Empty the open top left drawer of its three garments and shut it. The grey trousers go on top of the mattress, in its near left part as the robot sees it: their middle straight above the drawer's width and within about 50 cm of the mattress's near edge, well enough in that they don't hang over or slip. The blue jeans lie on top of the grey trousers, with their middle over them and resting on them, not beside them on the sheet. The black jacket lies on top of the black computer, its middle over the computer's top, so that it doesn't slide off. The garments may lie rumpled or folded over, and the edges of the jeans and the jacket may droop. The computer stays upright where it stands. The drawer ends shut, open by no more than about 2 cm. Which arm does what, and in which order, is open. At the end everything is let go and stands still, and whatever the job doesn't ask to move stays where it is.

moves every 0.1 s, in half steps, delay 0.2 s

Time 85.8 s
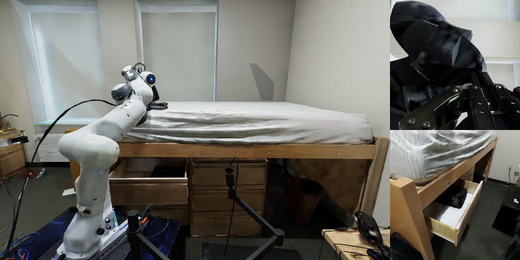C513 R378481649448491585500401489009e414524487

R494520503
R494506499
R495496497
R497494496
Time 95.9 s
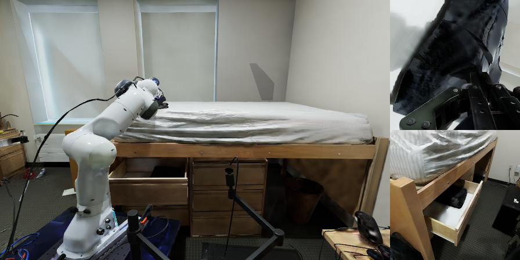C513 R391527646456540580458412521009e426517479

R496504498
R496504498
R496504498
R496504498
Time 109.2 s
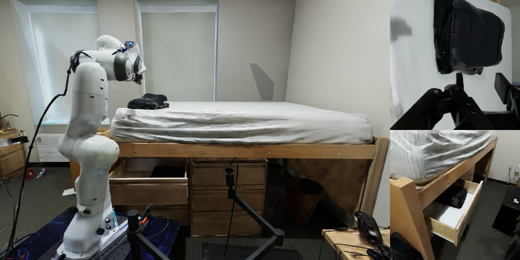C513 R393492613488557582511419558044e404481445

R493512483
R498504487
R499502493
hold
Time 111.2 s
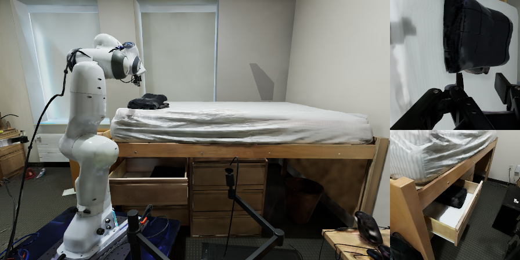C513 R393495610489559580511420560044e403480443

hold
hold
hold
hold
hold
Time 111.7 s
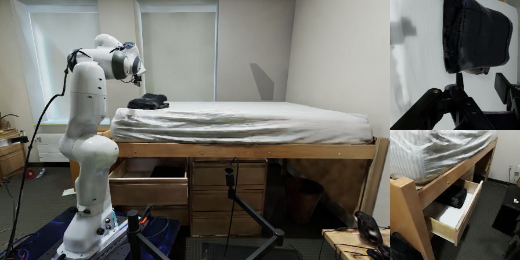C513 R392495611488559580511420560044e403480443

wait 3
R506518476497498496500
R512534452494496494500
R516552427491494491500
R519546426492494489500
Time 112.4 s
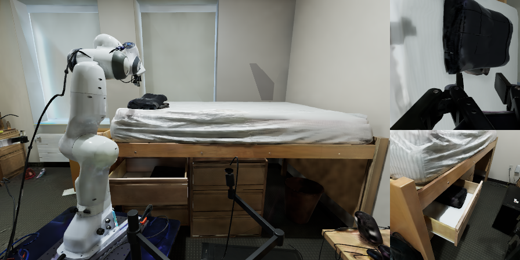C513 R392496610487559580510421560044e402480442

R522550412493494487500
R522554403491494486500
R526562394491496486500
R528554408493498487500
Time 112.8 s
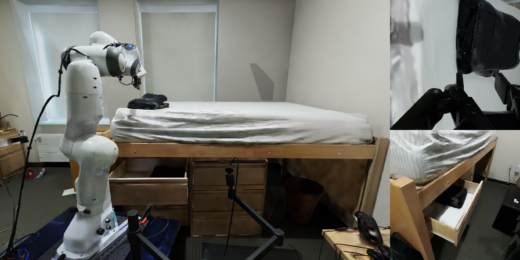C513 R392502603485562577506423564044e400478436

R532556406491498486500
R535560403491496486500
R538566398491496486500
R533554411493496487500
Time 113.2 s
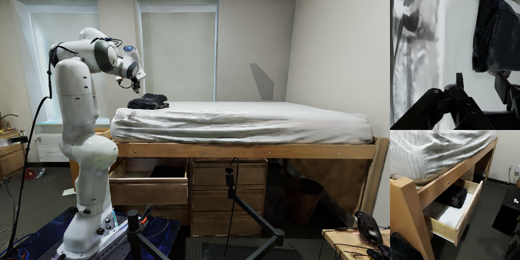C513 R394509593486566573501426567044e395476428

R532560413493496487500
R533566416492496489500
R537576413492494489500
R535562426494496490500
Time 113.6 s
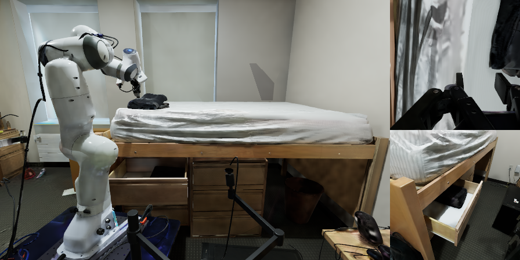C513 R397517584487570570496429570044e392475422

R537566429493496492500
R540570433493496492500
R545580431493496492500
R540566442495498493500
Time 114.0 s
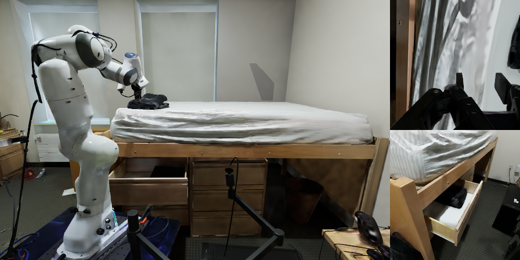C513 R401527576487574566492432573044e391475417

R541568447496500495500
R544570451497500496500
R549580454497500496500
R546566461
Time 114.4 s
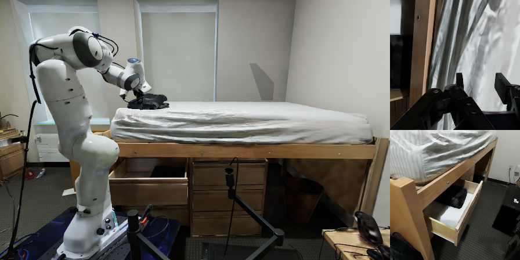C513 R405537571487577562490437577044e391475416

R547568466500500496500
R548574473497500496500
R555584477
R550572483
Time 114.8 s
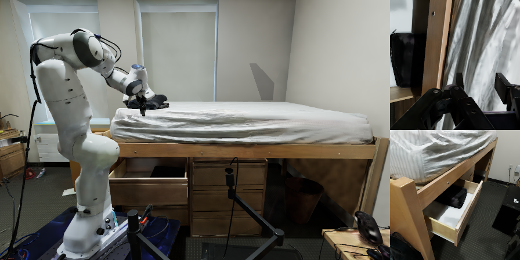C513 R410547566486580559489440579044e392475416

R550576486500502496500
R552578487497502496500
R555586486497500496500
R549570489
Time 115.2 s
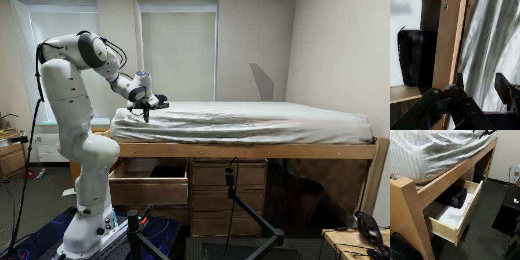C513 R415558565486581556489442581044e395475420

R551574489498500495500
R551578489
R557586487498502495500
R549572488
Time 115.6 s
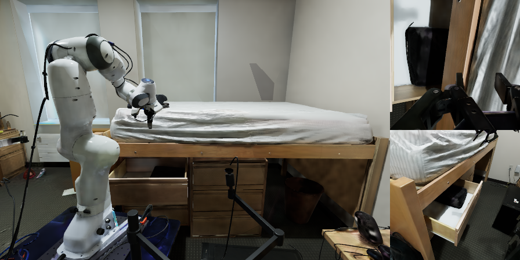C513 R421569564486583554489445583044e398475425

R552574487498502495500
R552576487497500496500
R558584485496500495500
R551568489
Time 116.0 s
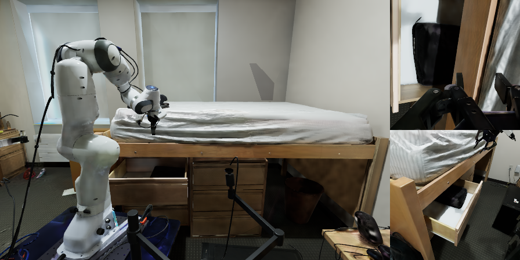C513 R426580563485585551488447584044e401476431

R551572493498502495500
R548576498498502495500
R552586500498502495500
R547570500
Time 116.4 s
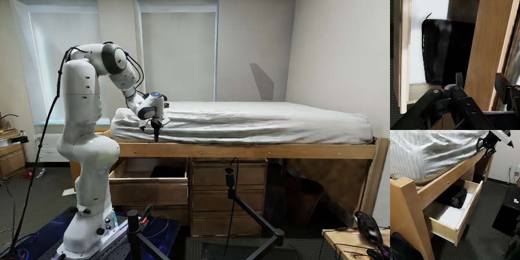C513 R430591562485587548488451586044e405478437

R547576505498502495500
R548580507498502495500
R549588510498500495500
R544574507
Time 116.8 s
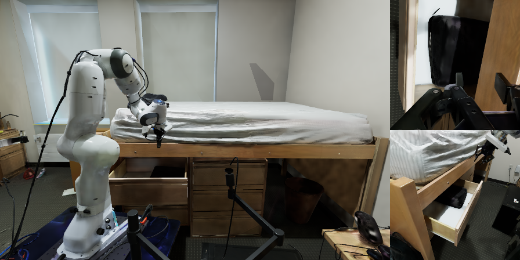C513 R434602562485588545488453588044e409481444

R541578513498502495500
R535580516498502495500
R533588520498502495500
R530572516499502493500
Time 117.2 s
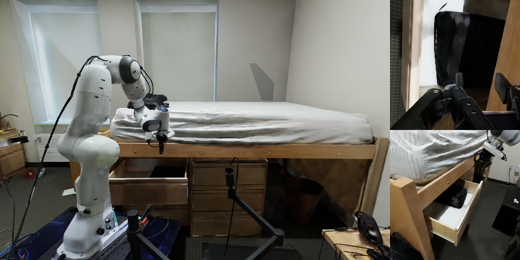C513 R436614564485589542488456589044e413486453

R528578519499502493500
R526580520499500493500
R524586524499500493500
R524574519499500493500
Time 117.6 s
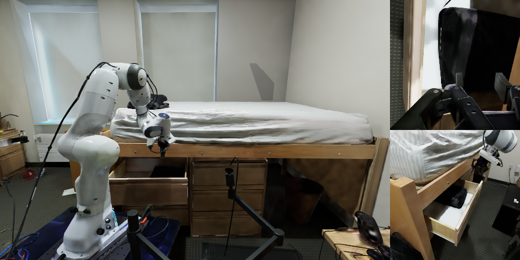C513 R438625566485590540489458590044e417492461

R524568519499500493500
R525558518499498493500
R524548515500498491500
R526542511500500491500
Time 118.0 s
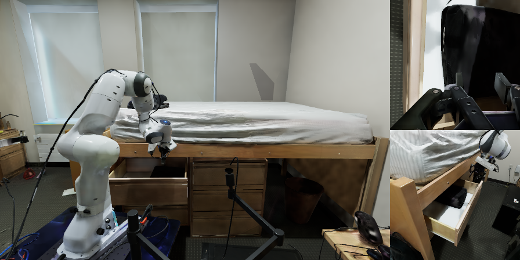C513 R438636569484591538489460591044e421499467

R525536509500500491500
R524530506500500491500
R525524504500500491500
R524520501500500491500
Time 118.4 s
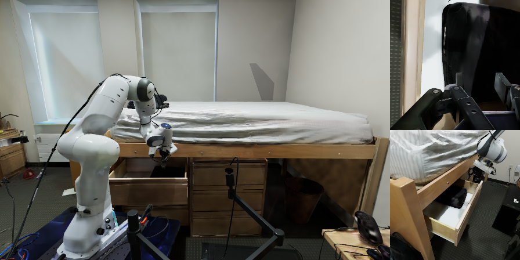C513 R438642571484591537488461591044e422504471

R525520500500502491500
R525520500500502491500
R524516497500502491500
R524510497500502491500
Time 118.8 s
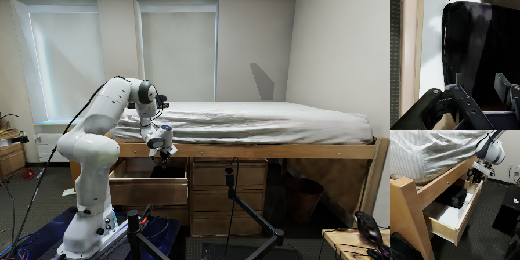C513 R438645572484592537488461591044e423506473

R525506495500502491500
R523502494500502491500
R523500494500502491500
R522500493500502491500
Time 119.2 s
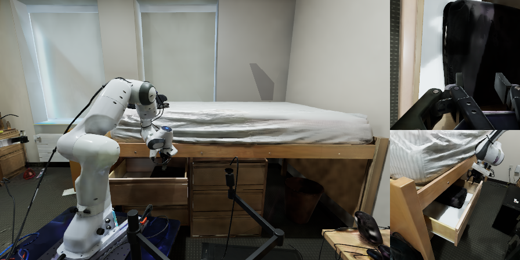C513 R438646573484592536488461591044e423507474

R518500491501502494500
R511500492
R505500491
R500500491
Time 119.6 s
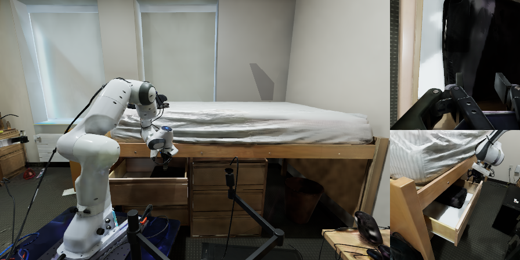C513 R441646573487592537487461591044e423507474

R499500493
R498498495
R499496497
R499496497
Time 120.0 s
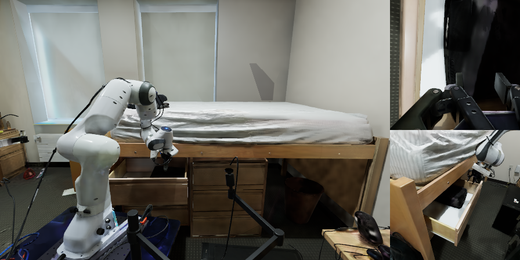C513 R441647572488592537487462591044e423507474

R499496497
R498496499
R498494499
R496494500
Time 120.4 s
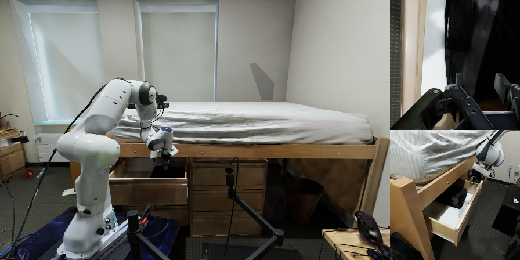C513 R442647572488592537487462591044e423507474

R496496500
R498496499
hold
hold
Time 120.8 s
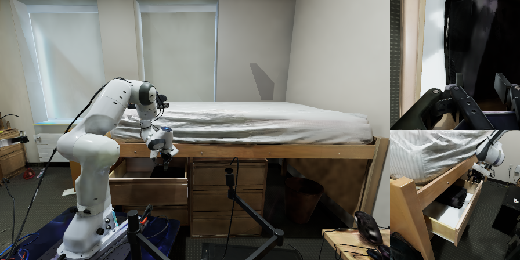C513 R441647572487592537487461591044e423507474

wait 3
R499530506498500499500
R498560512496500500500
R499588520494500499500
R500584525
R505594539494502499500
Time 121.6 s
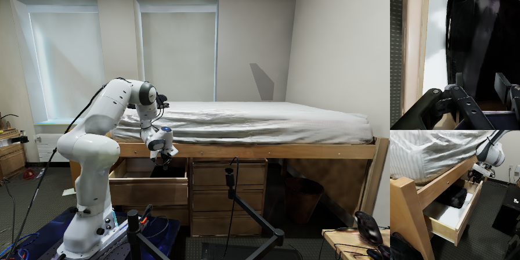C513 R440650571487593535487463592044e423509475

R508598549490502497500
R507600556488502496500
R504606561490500497500
R504608565490500497500
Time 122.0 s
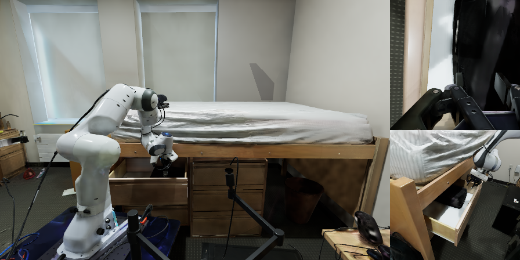C513 R440661573487594531487467594044e423518481

R505594559494500499500
R508596558
R507596556
R507580547
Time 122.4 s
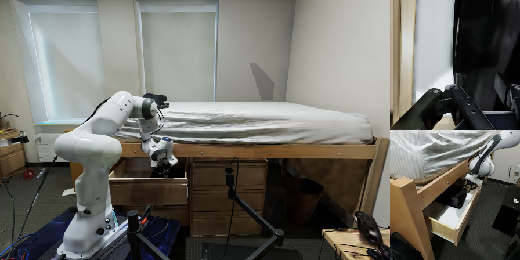C513 R440673579488595528487471595044e421529487

R505576537e483588527
R504572527e482582522
R501556523
R499554520
